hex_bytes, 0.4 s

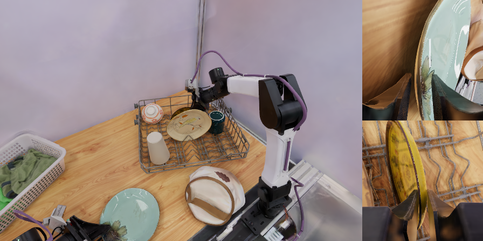R 49 551 672, -80 57 17, 5 -22 97, 8. L -250 662 196, 48 44 76, 42 -87 24, 23. Camera 684, 0 68 73, 100 0 0

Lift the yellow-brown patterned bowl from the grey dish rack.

9948356EA75983374FFFF8737C46EA8087FF80AB96
